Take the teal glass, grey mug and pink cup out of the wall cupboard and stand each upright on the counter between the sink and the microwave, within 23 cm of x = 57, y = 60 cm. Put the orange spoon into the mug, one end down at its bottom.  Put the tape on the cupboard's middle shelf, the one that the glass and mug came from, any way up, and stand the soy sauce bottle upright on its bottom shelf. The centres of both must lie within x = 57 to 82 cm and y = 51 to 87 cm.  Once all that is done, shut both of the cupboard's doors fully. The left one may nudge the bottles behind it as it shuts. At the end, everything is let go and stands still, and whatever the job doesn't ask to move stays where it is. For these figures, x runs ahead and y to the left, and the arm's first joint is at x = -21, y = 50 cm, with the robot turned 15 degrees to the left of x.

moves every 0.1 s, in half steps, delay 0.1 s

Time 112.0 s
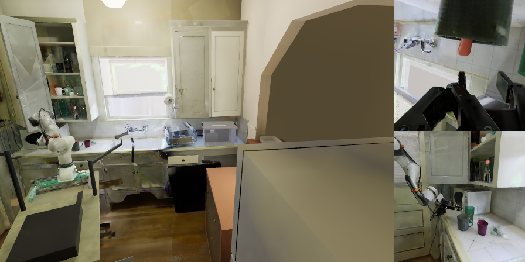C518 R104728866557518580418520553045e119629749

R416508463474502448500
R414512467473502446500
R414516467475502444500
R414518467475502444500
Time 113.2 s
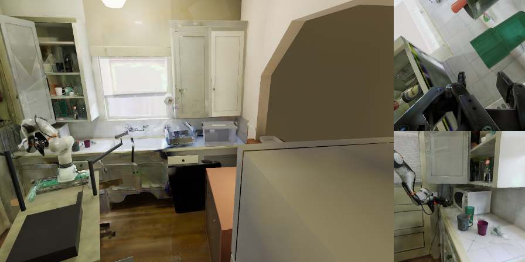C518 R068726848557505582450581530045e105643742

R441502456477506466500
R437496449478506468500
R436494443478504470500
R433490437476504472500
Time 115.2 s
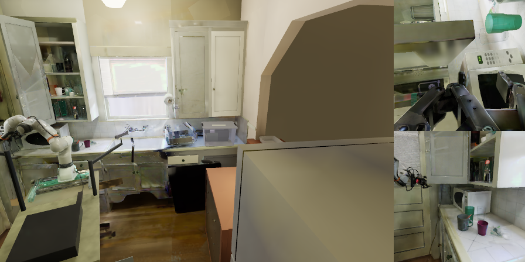C518 R026681803549519585486598486045e105639726

R523440504487506494500
R517476503489504494500
R512500500491504494500
R508516499493504493500
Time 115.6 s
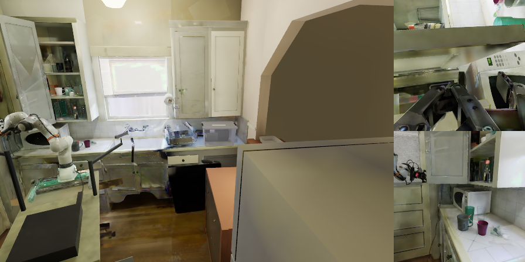C518 R028668804550523584485597482045e109635727

R506522497493504493500
R506522497493504493500
R506522497493504493500
R506522497495504495500
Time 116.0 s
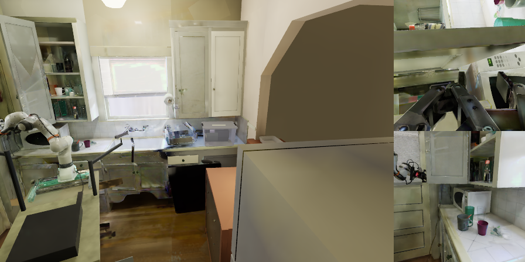C518 R029669804550523583486597482045e109634727

R502520498495504497500
R500514498
R498506498
R496500499
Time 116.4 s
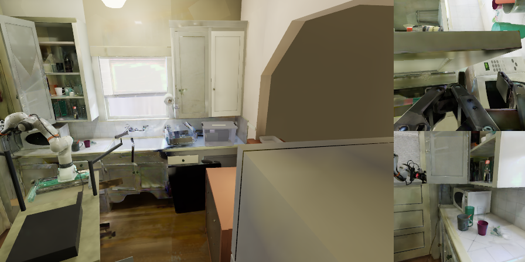C518 R030671804552523582489597480045e108635727

R496496499
R496496499
hold
hold
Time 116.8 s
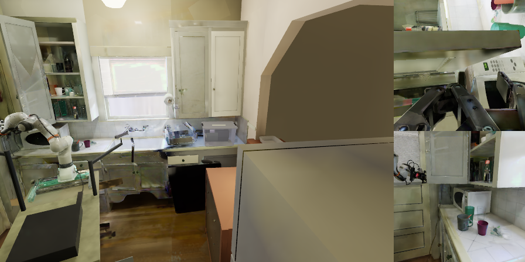C518 R029671803552524582488597480045e108636727

hold
R512502500500498500460
R526502499500498500460
R540500496500498500460
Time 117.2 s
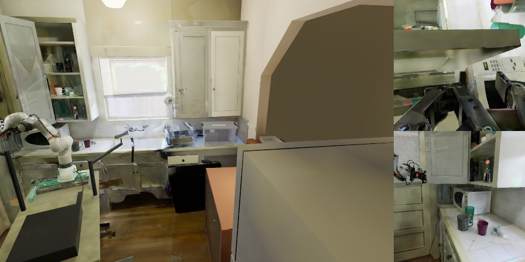C518 R029671804552524582488597480032e108635727

R552500494500498500469
R568496493500496502478
R580496493501494506488
R597496494499492506500
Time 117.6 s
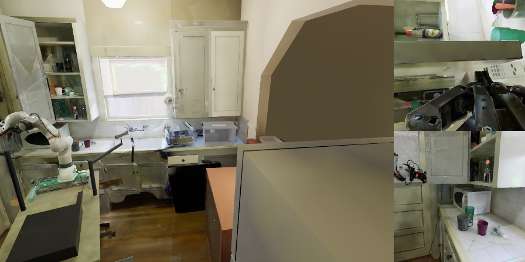C518 R034671803553523581490597479002e111632727

R609500496498490509500
R607502498498488509500
R615504503498488509500
R621508506498486509500
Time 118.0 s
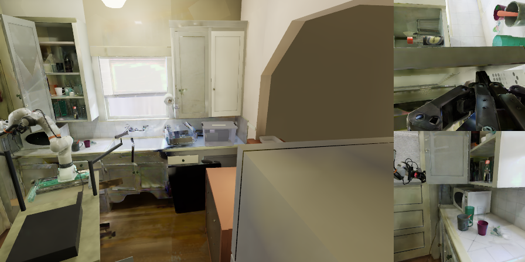C518 R046670803552524582490597478000e122621727

R615510507498486509500
R618510512498486509500
R619510516500484508500
R609508518500484508500
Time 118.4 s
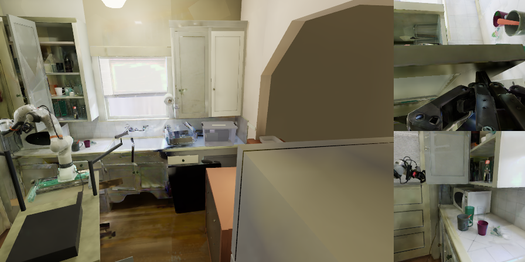C518 R059670804550526583489596476000e135613728

R610508524501484508500
R613508527501484508500
R605510527501484508500
R608512532500484508500
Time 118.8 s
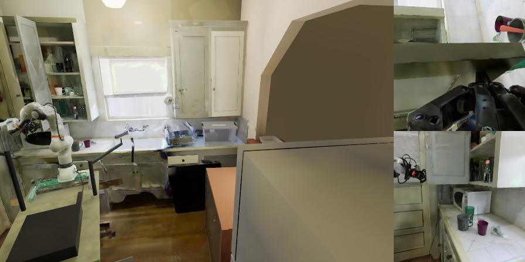C518 R070669807547527584490596475000e147608729

R609514538500484508500
R603514538500484508500
R604516541498484509500
R604518543497484507500
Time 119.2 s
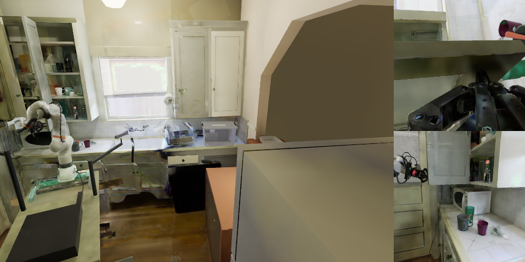C518 R082669812544528585490596474000e160604729

R595518539497484507500
R596520543495484505500
R594520547495484505500
R586520545494484503500e611506485
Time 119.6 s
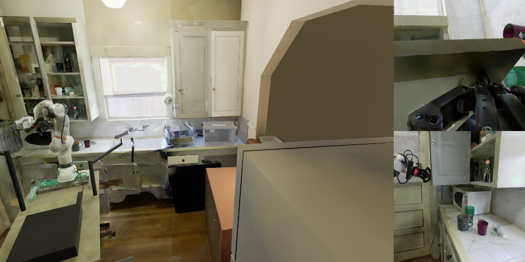C518 R094668819541528587488596474000e172603729

R585522549494482503500e608510481
R585522551493482503500
R576522545494482503500
R576522549493482503500
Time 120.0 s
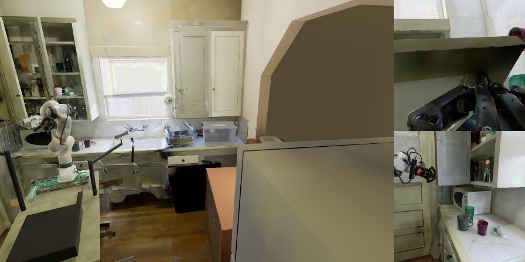C518 R105668829538530587488596473000e182604728

R573524553493482503500
R566526549492482501500
R565528553492482501500
R561530554492482501500
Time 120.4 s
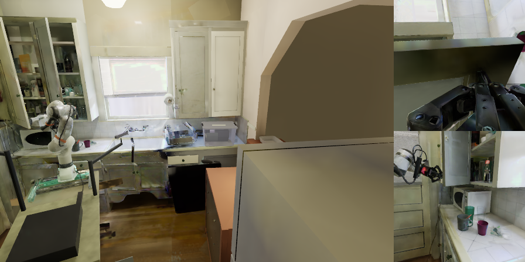C518 R115667839535531588489595471000e190605727

R554530549493484503500
R551530553493484503500
R547532556493482503500
R539532554492482501500
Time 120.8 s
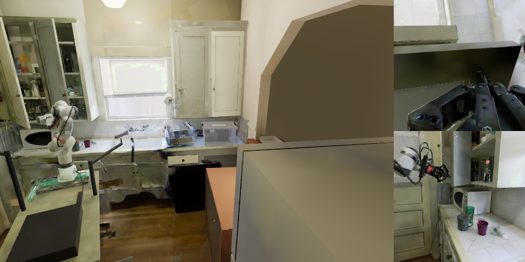C518 R123667849532532589489595470000e195606726

R536530558490482502500
R531528565490482502500
R524526563493484503500e498500509
R523528569493484503500e485496515
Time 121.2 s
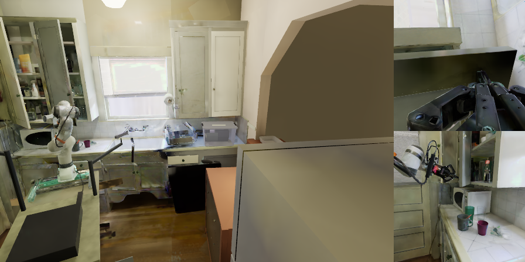C518 R130667860528534590490594468000e197607727

R522530573492484501500
R515534570492486500500
R516534574492486500500
R513534579492486500500
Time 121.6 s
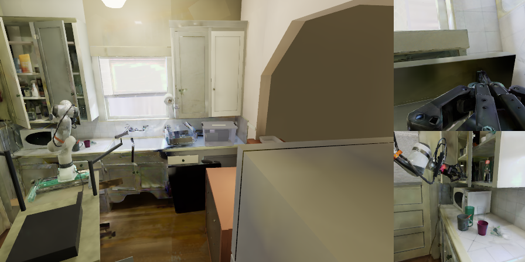C518 R136667873525535590490594466000e193606730

R508534574492484501500
R505532580494484501500
R500532584494484499500
R495532578494486499500
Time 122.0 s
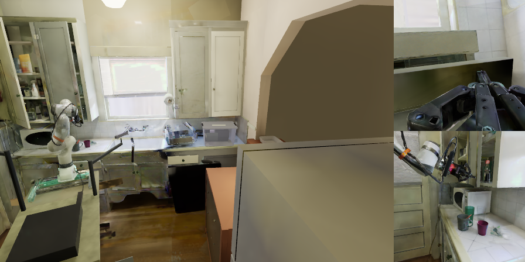C518 R140667885521536591492593464000e186605735

R490534575492488500500
R484534568492488501500
R483534552493490503500
R483534542493492503500
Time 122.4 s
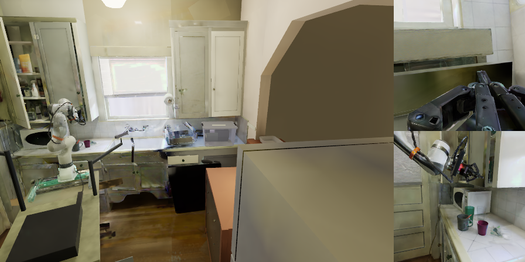C518 R141667896518537591495593464000e176605741

R484534532493492505500
R484534525493492505500
R488534523493494507500
R492534514493496507500
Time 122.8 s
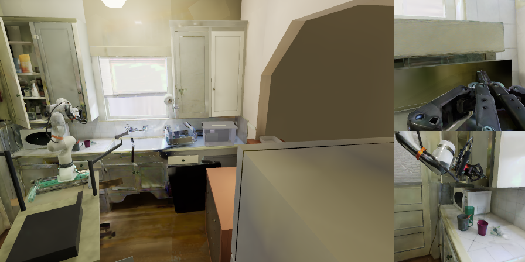C518 R139667901517537592497593463000e170606745

R494536509493496507500
R495536505492496510500
R495534505492496510500
R497534505492496510500
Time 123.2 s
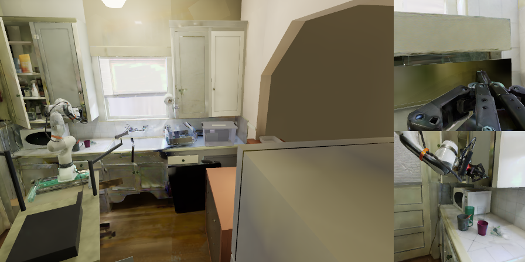C518 R138667905516537592498593463000e166607747

R497532505494496509500
R500500500500500500500
hold
R500500498
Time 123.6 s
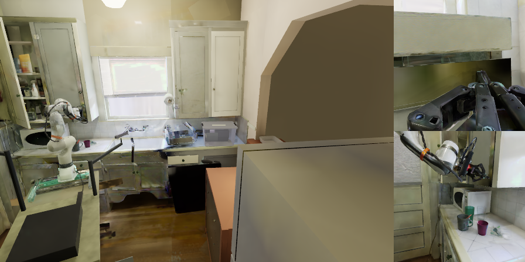C518 R138667905516537591497593463000e165607747

R501500496
R501500494
R500500492
R502500489
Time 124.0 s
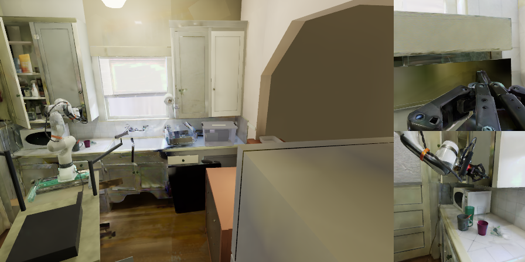C518 R138667905517537591497593463000e165607747

R502500487
R501500485
R503500483
R503500483
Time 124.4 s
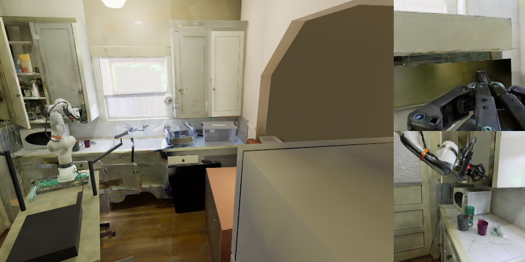C518 R138667905517536591498593463000e165607747

R503500481
R503502481
R502502479
R500506480
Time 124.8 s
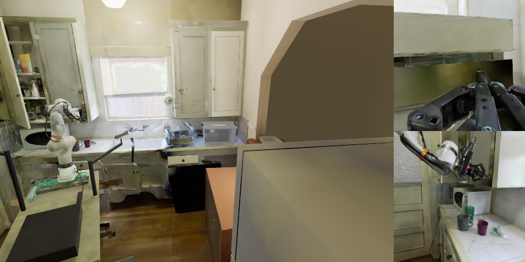C518 R139666905518536592497593464000e165607747

R500506480
R500508480
R498510480
R498510480
R498510480
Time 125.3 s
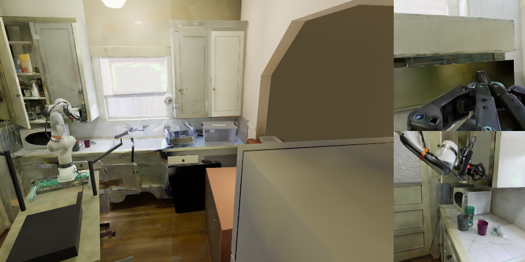C518 R139666905518536592498593464000e166607747

R500512480
R501516482
R503518483
R504514487
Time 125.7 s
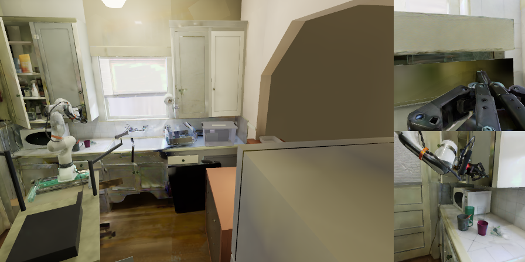C518 R138665904517536592498593464000e167606746

R503508493
R502504500
hold
R501498504
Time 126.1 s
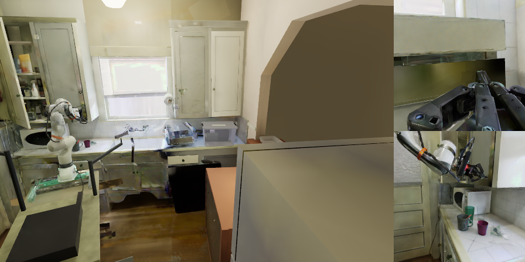C518 R139667902516537591497593463000e169606745

R499498504
R499498504
R503498481
R505498460
R497500431
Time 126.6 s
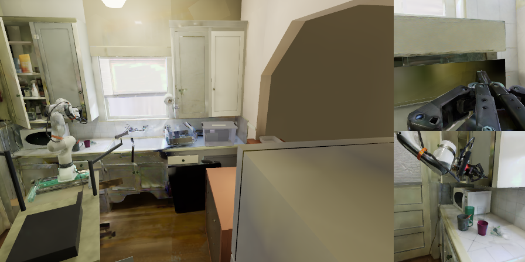C518 R139667902517537591498593463000e170606745

R487500409
R483498410499496504500
R458496418497492505500
R440496432496492503500
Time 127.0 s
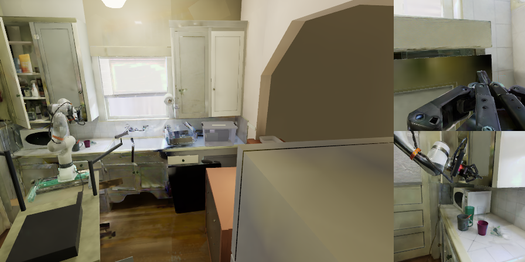C518 R137667892517537592497593463000e178605740

R426496443498492500500
R415498451498492498500
R411502458496492499500
R410504464496494499500
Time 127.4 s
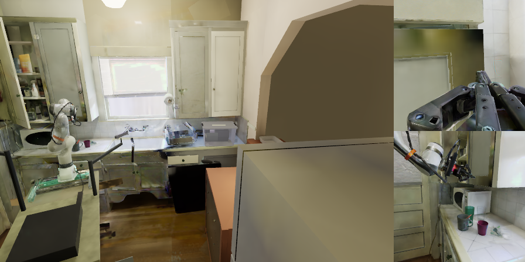C518 R126667884511537592498593463000e183605737

R432502474496496499500
R432504476495496497500
R427506479495496497500
R414508478495496497500
